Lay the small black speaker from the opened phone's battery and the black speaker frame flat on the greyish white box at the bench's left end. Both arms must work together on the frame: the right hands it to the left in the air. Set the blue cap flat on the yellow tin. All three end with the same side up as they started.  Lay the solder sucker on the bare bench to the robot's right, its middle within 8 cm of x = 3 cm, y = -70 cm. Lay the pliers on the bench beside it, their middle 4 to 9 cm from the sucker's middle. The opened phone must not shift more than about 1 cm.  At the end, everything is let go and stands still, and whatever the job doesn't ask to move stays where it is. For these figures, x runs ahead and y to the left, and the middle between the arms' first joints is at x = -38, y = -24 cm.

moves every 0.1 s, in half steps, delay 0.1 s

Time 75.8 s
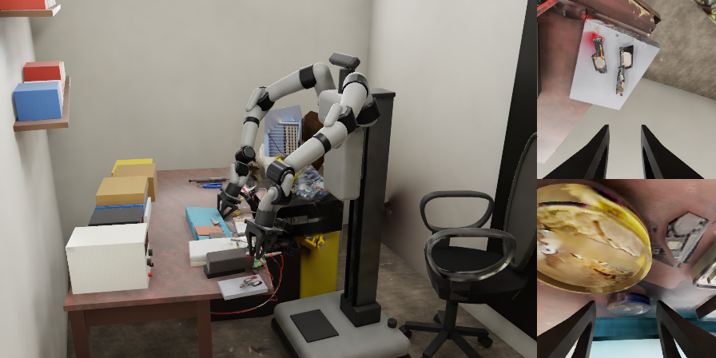C521 R451715698455588485532500405048e494613771 L488690570474594477566500425025e554602627

R504502501500500500470
R499500502500500500482
R499502502501500498489
R502502501501500498489
R503500499500500500489
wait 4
R506498502
R511496504
R515494505
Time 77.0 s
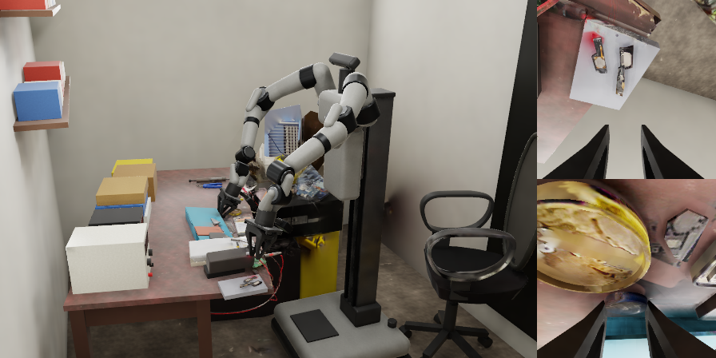C521 R452715698455588484532500405030e494613771 L488690570474594477566500425025e554602627

R514494509
R507484509
R504474508
R513478517
R522488527
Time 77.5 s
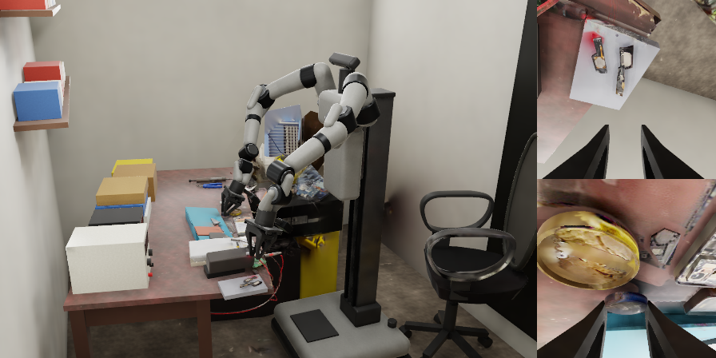C521 R455712699455588484533499406030e495611774 L488690570474594477566500425025e554602627

R532496535
R525494530
R521494524
R511488517
R509490516
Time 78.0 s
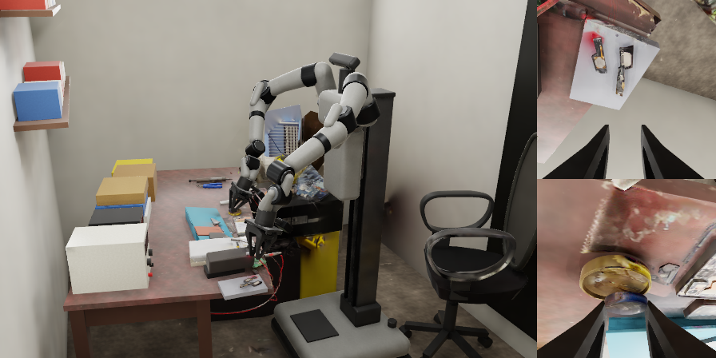C521 R463711704456588484532499405030e496607779 L488690570474594477566500425025e554602627

R507496511
R503502510
R502504507
R506508508
R504510508
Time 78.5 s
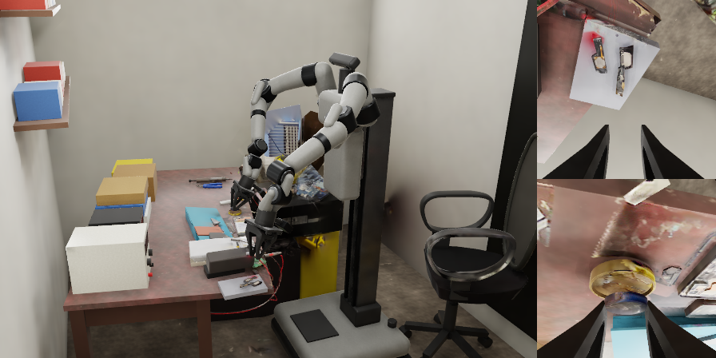C521 R464711706455588484532500405030e497606780 L488690570474594477566500425025e554602627

R501510504
R499510502
R502508501
hold
hold
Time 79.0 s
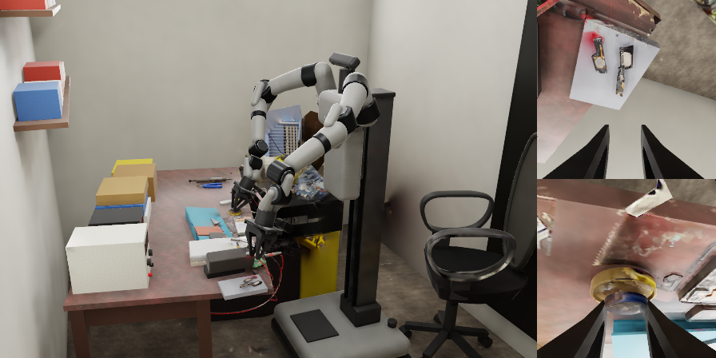C521 R465712706455588484532499405030e497607780 L488690570474594477566500425025e554602627

hold
hold
hold
R499500502500500500515
R499500502500500500515
